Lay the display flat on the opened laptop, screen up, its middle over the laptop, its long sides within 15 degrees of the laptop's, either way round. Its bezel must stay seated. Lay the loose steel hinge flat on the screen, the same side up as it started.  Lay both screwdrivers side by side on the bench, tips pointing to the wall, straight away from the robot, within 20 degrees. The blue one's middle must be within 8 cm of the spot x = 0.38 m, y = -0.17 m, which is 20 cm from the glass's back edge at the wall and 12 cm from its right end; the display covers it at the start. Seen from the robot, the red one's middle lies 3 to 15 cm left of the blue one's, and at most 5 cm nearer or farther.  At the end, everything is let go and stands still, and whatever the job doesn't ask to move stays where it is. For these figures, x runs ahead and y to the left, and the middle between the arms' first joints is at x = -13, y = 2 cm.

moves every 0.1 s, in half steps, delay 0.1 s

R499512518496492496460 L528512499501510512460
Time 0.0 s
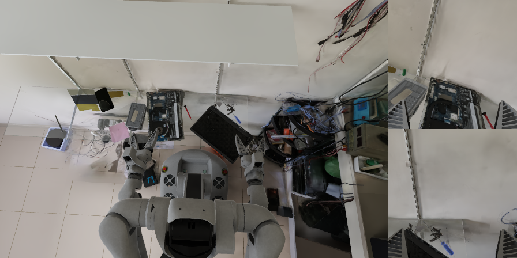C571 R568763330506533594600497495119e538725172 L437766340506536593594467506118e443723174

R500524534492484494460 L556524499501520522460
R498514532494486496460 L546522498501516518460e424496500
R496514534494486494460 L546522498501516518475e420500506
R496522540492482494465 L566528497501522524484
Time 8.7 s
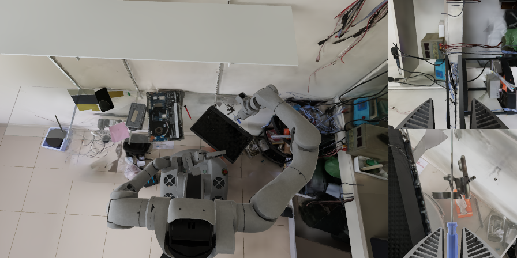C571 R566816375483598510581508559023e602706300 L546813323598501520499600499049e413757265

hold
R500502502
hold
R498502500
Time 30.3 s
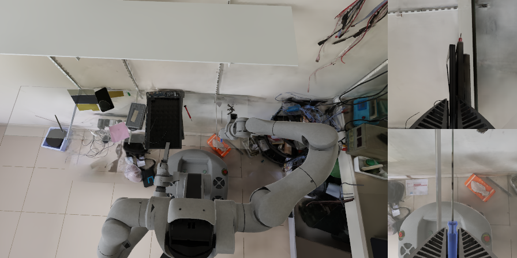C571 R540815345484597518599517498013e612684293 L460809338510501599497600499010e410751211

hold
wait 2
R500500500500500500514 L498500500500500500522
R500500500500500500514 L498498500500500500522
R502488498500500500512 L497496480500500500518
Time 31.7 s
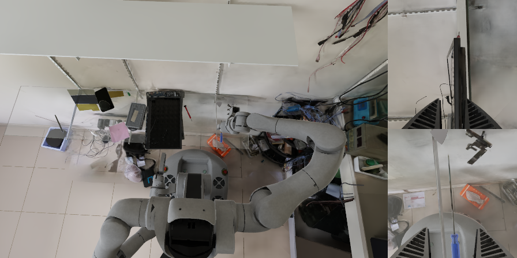C571 R541803353490596524598513488065e613680292 L455809321510502600496600498030e408744202

R519500553507528490508 L475482479
R514500539506520492500 L481488483
R514502537504520490500 L494494492
R519500555505528488500 L498494500
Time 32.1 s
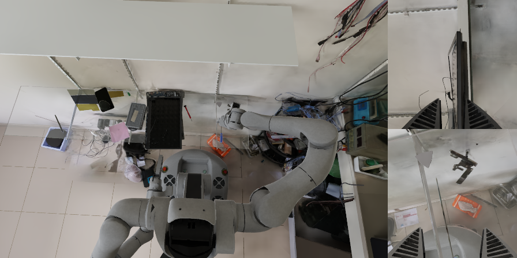C571 R544802364501595530595508471077e608682298 L451808318510502599496600498030e406741199

R514502539506520492500 L500494500
R514504535506520492500 L500494500e511498487
R521500551505528488500 L500494500e513496485
R514502537504520492500 L504498498
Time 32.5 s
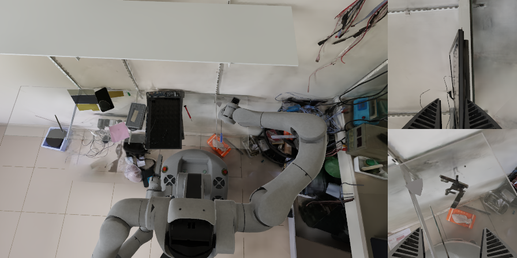C571 R547801375514593534589504455077e601684304 L451807318510501599497600499030e407740198

R514510533506520492500
R522512547507530488500
R520518549507532486500
R518520539505528488500
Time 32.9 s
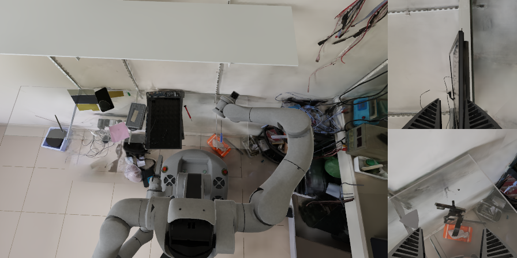C571 R551803386527589536579501439077e592689311 L451807318510502599497600499030e408740197

R513520527504522492500 Le513498489
R511522515502514494500 Le513498487
R510524506500508496500 L502502498
R510522500
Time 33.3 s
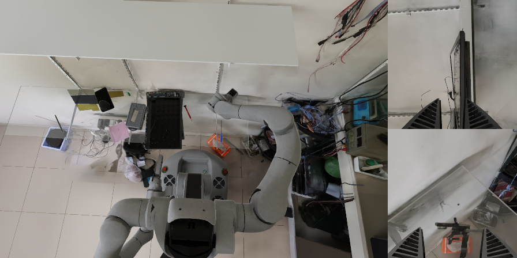C571 R553806392534587535572499431077e584694315 L451807318510501599497600499030e409740196

R510520500500504498500
R508518500
R508516500500504498500
R510512500
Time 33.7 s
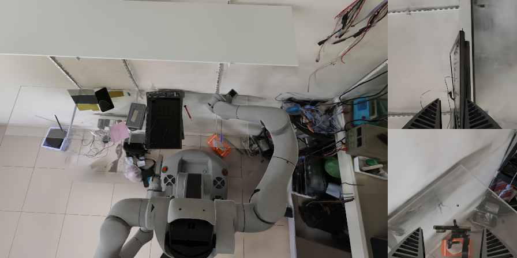C571 R554809393536587535571499429077e582696315 L451807318510501599497600499030e409740196

R508512500
R508512500500502498500 Le512500491
R506512498 Le513498489
R504508496 L500504498
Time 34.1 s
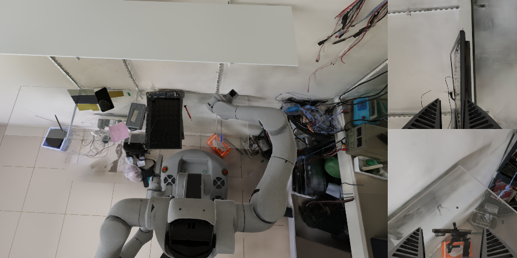C571 R555811393537586535570499428077e582698315 L451807318510501599497600499030e410740195

R504504498
R504502498
R504502498
R504502496
R504502496
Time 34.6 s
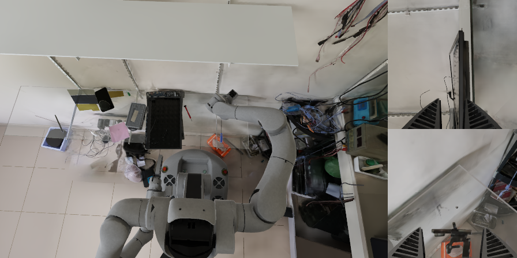C571 R555811393537586535570499428077e581698315 L451807318510502599497600499030e410739195

hold
hold
hold
R500506504500502500500
R500512508500504500500
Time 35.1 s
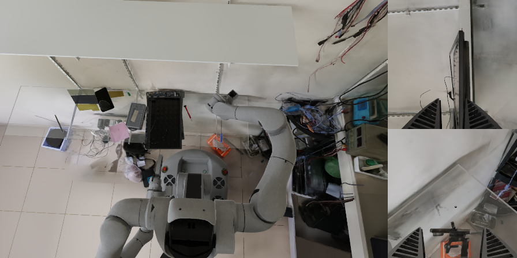C571 R556811393538586535569499428077e581699315 L451807318510502599497600499030e411739195

R498518508
R498518504
R498514502
R498512502
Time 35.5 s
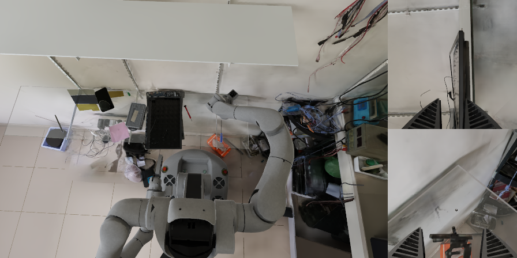C571 R557814395538586534568498427077e580701315 L451807318510502599497600499030e411739195

R498510502
R498508502
R498506500500500502495
R496506500500500502495e504514496
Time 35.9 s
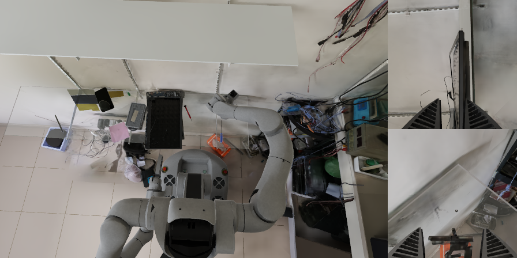C571 R557816395538586534568499427075e580702315 L451807318510502599497600499030e411739195

R498506500e502514496
R502508496
R502502498498500500460
R500500498498500500460
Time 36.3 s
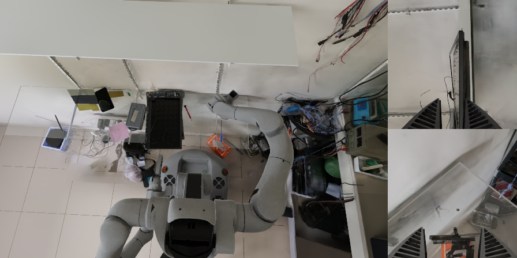C571 R557816395538586534569499427059e580703314 L451807318510502599497600499030e411739195

R500502498500500500460
R500502498500500500460
R500500498500500500460
R498486496
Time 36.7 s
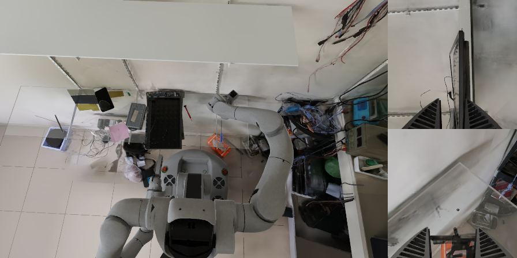C571 R557816395537586534569499427059e580702315 L451807318510502599497600499030e411739195

R494472494
R492452496
R490440496
R490424496
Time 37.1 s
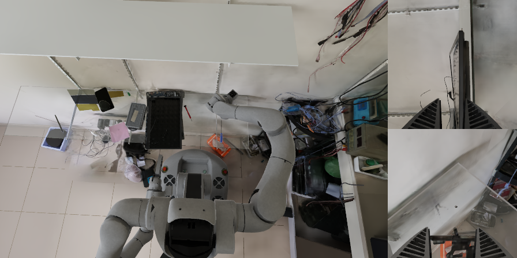C571 R555810393537587533569498427059e581697315 L451807318510502599497600499030e411739195

R486412497
R488436505
R494468510
R500492504
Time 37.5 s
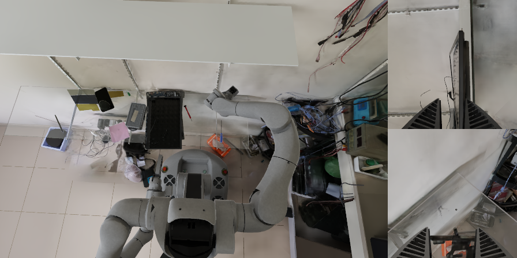C571 R553800392537586534569499427059e581688316 L451807318510502599497600499030e411739195

R502496502
R502496502
R502496502
hold
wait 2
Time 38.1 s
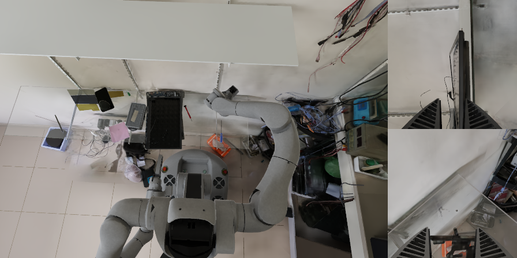C571 R553799392537586534569499427059e581687316 L451807318510502599497600499030e411739195

hold
R472494497500488500490
R442486495500474500490
R440486497500474500490
R440486497500472500490
R430484497500468500490e500494500
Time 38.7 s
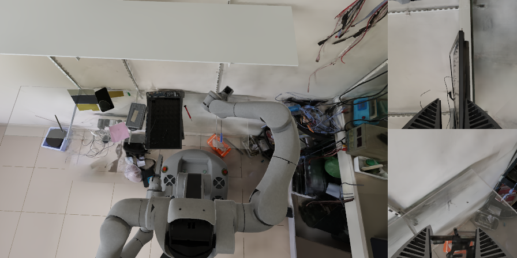C571 R543797390532586539580498439059e580684317 L451807318510502599497600499030e411739195

R440486497500474500490e500498500
R442492493500474502490
R433490491500470500490
R442488495500474500490
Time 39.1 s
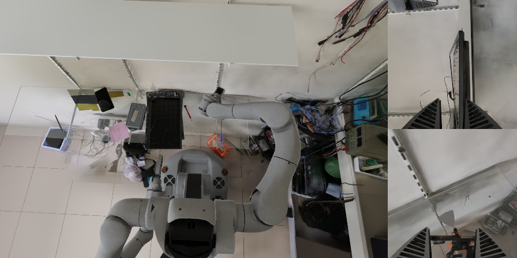C571 R531794389524586545590498456059e580683317 L451807318510502599497600499030e411739195

R438488497500472502490
R428488496500468502490
R440490495500474500490
R436492495500474500490
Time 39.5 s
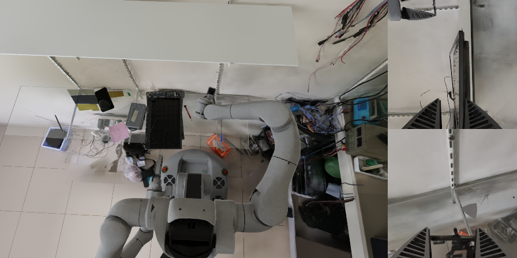C571 R521793388516586548596498471059e578680317 L451807318510502599497600499030e411739195

R424492496502468502490
R436494497502472502490
R438498493500474502490
R428500494502470502490e480488505
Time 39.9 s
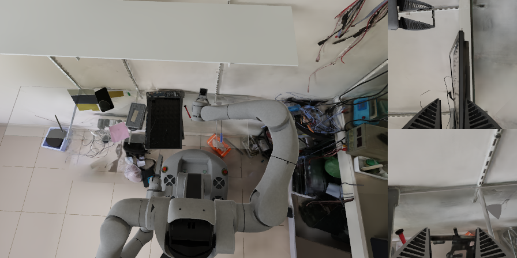C571 R508792386505586550600499491059e575678318 L451807318510502599497600499030e411739195

R438500495502474502490e480486505
R440502495502474502490
R430502495502468502490
R442504493502474502490
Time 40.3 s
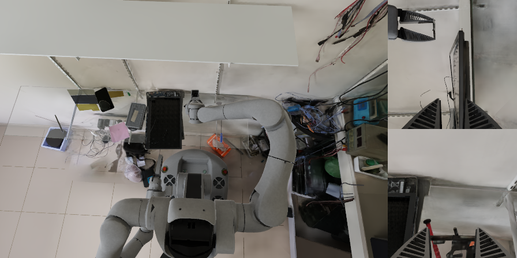C571 R495792385494586551599500512059e571677319 L451807318510502599497600499030e411739195

R442504493502474502490
R431506491502470502490
R443508491502474500490
R443512491500474500490
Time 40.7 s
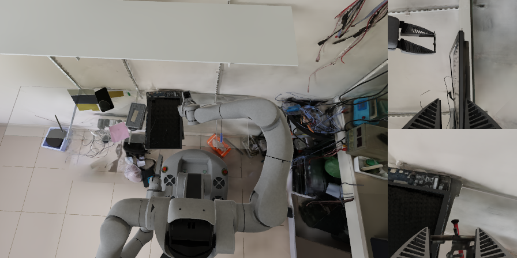C571 R484793385484584551596501529059e568677320 L451807318510502599497600499030e411739195

R431518487500468502490
R445518487500476502490
R447524487500484500490
R437526487500486500490e468542506
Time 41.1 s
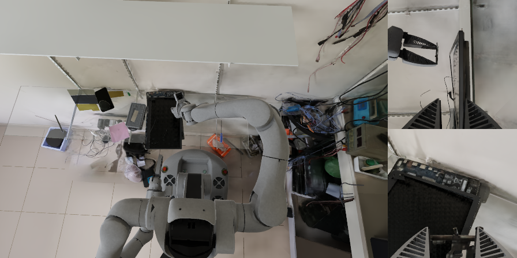C571 R473795384475584549590501544059e563679321 L451807318510502599497600499030e411739195

R443524485498490502490e474540503
R459532484
R459530488
R459526486
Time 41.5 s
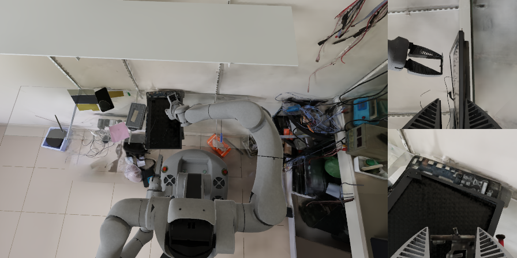C571 R465799383473583548588501547059e558684321 L451807318510502599497600499030e411739195

R467522488
R473520489
R482514491
R490514493
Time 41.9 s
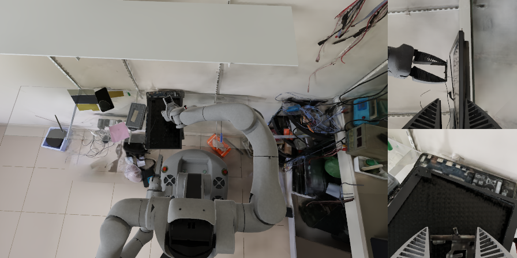C571 R460802382473583548588501548059e554689321 L451807318510502599497600499030e411739195

R494516492
R496516492
R496516494
R496516496e502522498
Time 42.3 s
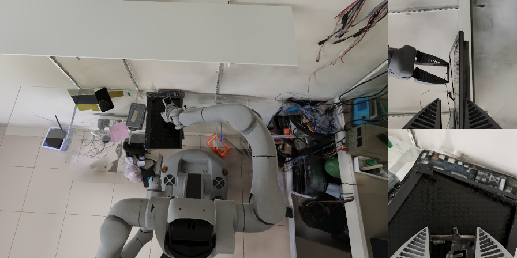C571 R460805382473584548588502547059e553690321 L451807318510502599497600499030e411739195

R496516496e502522498
R500514494
R500508494500498500521
R498506496500498500521
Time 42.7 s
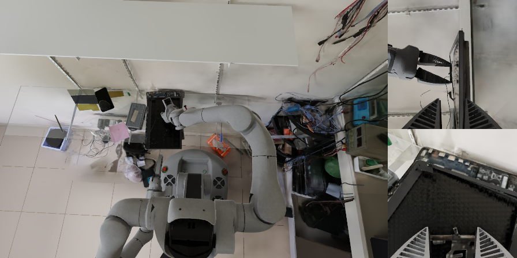C571 R459806382472583548588502548059e553693321 L451807318510502599497600499030e411739195

R498506496500500500519
R500506496
R500506494
R500504496
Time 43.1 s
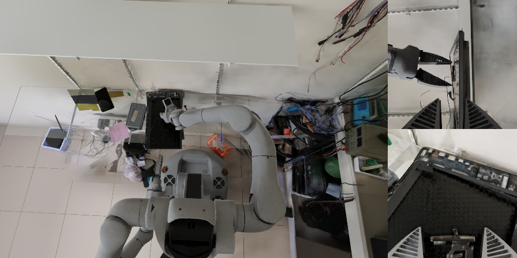C571 R459807381472583548588502548077e553693321 L451807318510502599497600499030e411739195

hold
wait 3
R506480490
R513460477
R537436488492502496460
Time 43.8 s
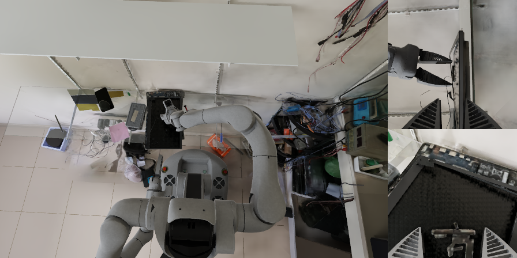C571 R460806379473584547588501548077e554691321 L451807318510502599497600499030e411739195

R562428501482504491460
R573442510483504489463
R571462511486502491487e534478498
R558476505488502495495e532492496
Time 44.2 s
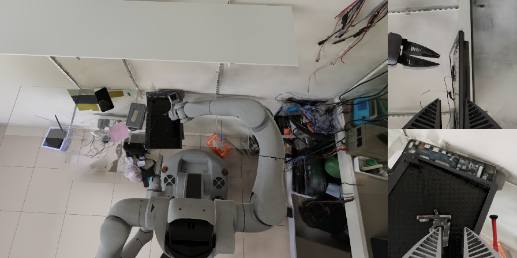C571 R472795377479590538589501546022e560682321 L451807318510502599497600499030e411739195

R566496503486504493500
R568506499484504491500
R556504503486504493500
R544522504486504493500e490526502
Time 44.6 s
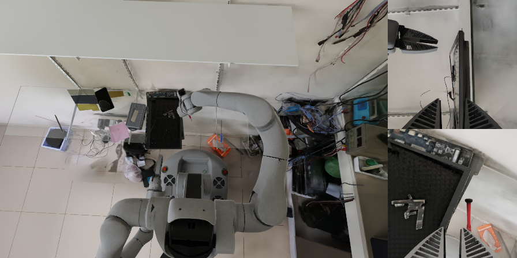C571 R487795378486595528590500544019e564682321 L451807318510502599497600499030e411739195

R536536504484504493500e474542503
R522536497486502495500
R502534496490500496500
R492536498494500498500
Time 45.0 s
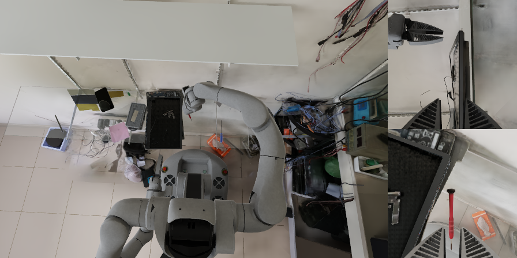C571 R493801380491598520591499541019e560687321 L451807318510502599497600499030e411739195

R490534496496500498500
R494528496
R494522496496500500500
R494518498
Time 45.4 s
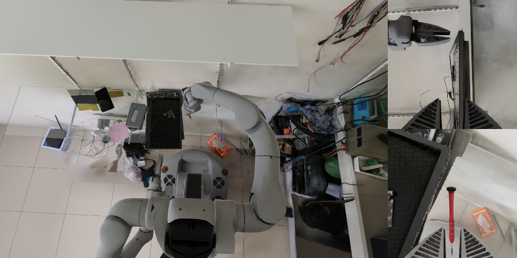C571 R492806380492598519591499541019e556692321 L451807318510502599497600499030e411739195

R494514498
R496512496
R496512498498500498500
R496512498e482522497
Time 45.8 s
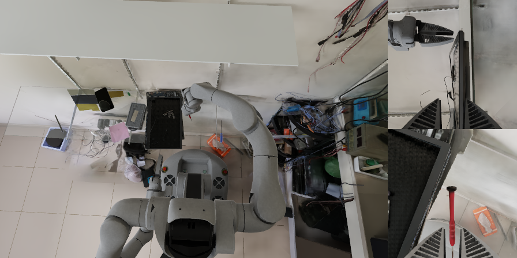C571 R492809380493598518591499540019e554695320 L451807318510502599497600499030e411739195

R494512496
R496508494
R496500498
R494498498
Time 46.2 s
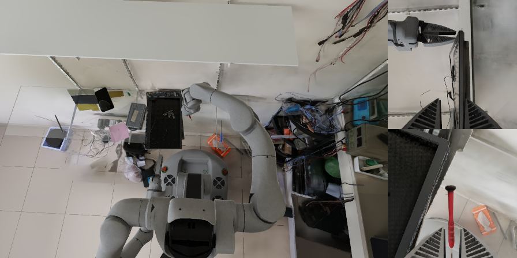C571 R492811380494598517591499540019e553697320 L451807318510502599497600499030e411739195

R494498496
R494498496
R494498498
R496498498
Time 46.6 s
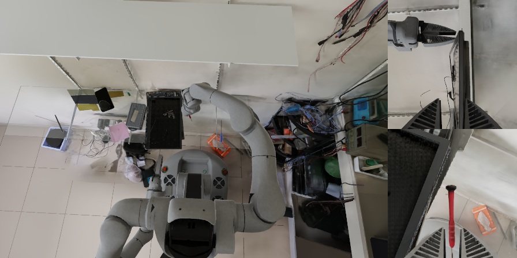C571 R492811380494598517591499541019e552697320 L451807318510502599497600499030e411739195

R496498498
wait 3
R500504500498498500500
R502508500
R504512500
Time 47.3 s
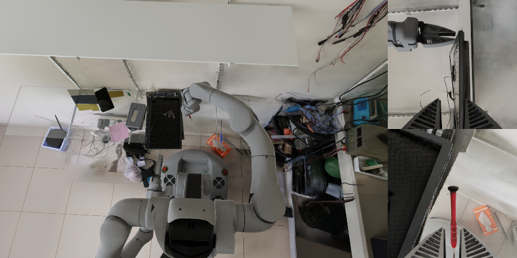C571 R491811380493598516591500541019e552698320 L451807318510502599497600499030e411739195

R504514500
R504516500
R504514500
R504514500
